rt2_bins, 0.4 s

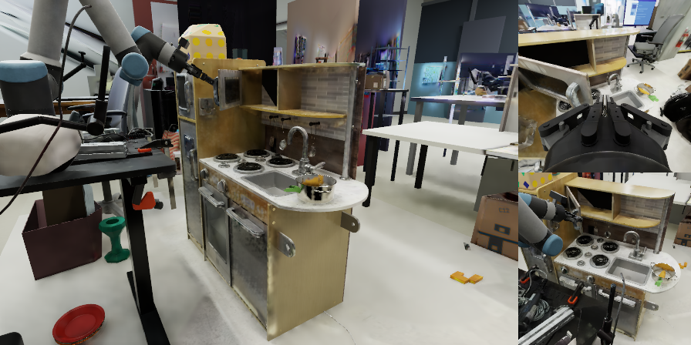R 567 12 429, 80 -30 -52, -35 -94 0, 7. Camera 150 -1117 437, 46 84 -30, 87 -48 0

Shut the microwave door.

0 122 146 128 127 126 126 236
